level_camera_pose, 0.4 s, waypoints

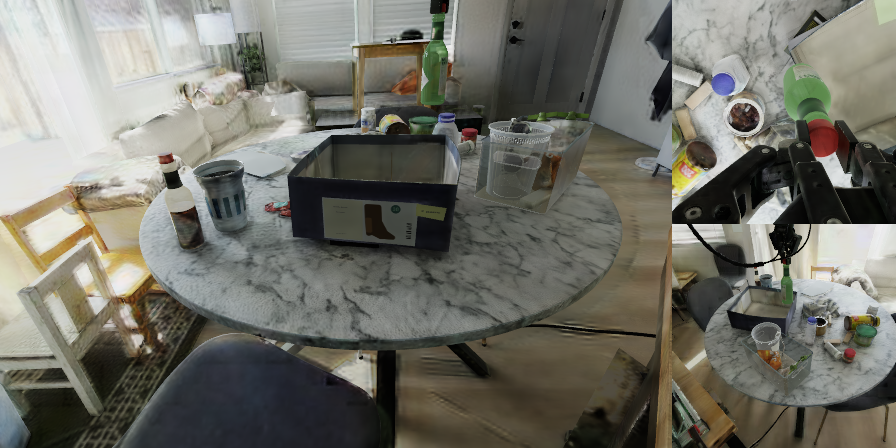R 198 -25 777, -1 100 1, -67 0 -74, 24. Camera 339, -3 49 87, 100 6 0
R549494444499600501433500426024

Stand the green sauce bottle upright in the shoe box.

R512498439501600500432501426000
